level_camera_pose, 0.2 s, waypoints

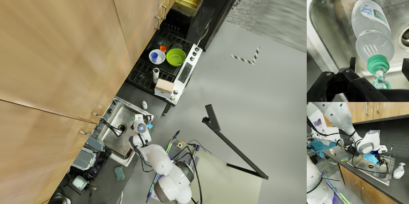R -166 1247 156, -24 94 25, -70 1 -71, 69. Camera 1466, 0 96 27, 100 0 0
R458812289476594525430501429069

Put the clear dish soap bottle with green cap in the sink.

R461802287476594524430500429089
